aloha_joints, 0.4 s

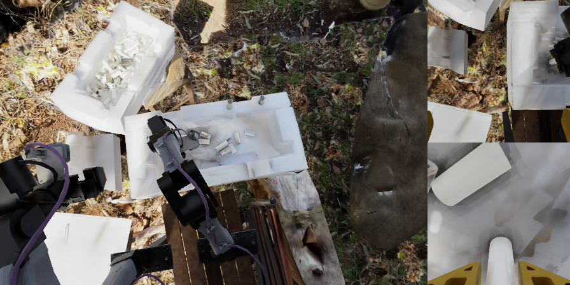R joints 21 126 80 -46 0 90, 359 -9 37, -1 -1 -100, -93 -37 2, 23. L joints 12 77 98 -84 6 11, 275 194 385, 47 0 -88, 0 -100 0, 93. Camera 167 -130 973, 23 -3 -97, -16 -99 0
[0.216, 1.346, 1.718, -1.461, 0.099, 0.191, 1.00, 0.375, 2.194, 1.405, -0.795, -0.001, 1.563, 0.25]

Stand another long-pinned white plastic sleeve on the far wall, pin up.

[0.216, 1.346, 1.718, -1.461, 0.099, 0.191, 1.00, 0.375, 2.178, 1.410, -0.822, 0.004, 1.556, 0.51]
